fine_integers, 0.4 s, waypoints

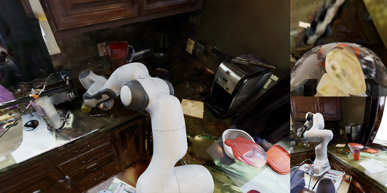R 358 596 53, 23 -8 -97, 33 94 0, 60. Camera -190 21 846, 64 30 -70, 43 -90 1
35837,59606,5257,4817,28589,-649,6041

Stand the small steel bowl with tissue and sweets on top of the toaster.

34857,56845,10016,4997,29205,1513,4556
